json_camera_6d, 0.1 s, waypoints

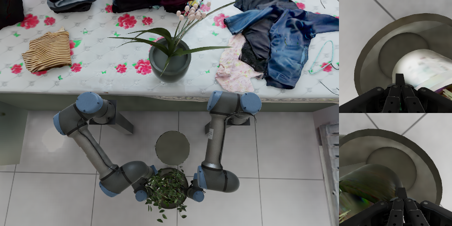R 116 663 1579, -31 22 93, 72 68 8, 0. L -118 660 1579, 28 22 93, 74 -66 -7, 0. Camera 1126, 1 -24 -97
{"right": {"position": [0.116, 0.663, 1.579], "rotation": [0.616, -0.697, 0.366, 0.725, 0.684, 0.082], "gripper": 0.000}, "left": {"position": [-0.118, 0.660, 1.579], "rotation": [-0.605, -0.714, 0.352, 0.744, -0.664, -0.067], "gripper": 0.000}}

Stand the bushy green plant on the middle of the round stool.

{"right": {"position": [0.111, 0.659, 1.549], "rotation": [0.611, -0.697, 0.374, 0.724, 0.683, 0.090], "gripper": 0.000}, "left": {"position": [-0.109, 0.658, 1.544], "rotation": [-0.608, -0.702, 0.371, 0.736, -0.674, -0.071], "gripper": 0.000}}
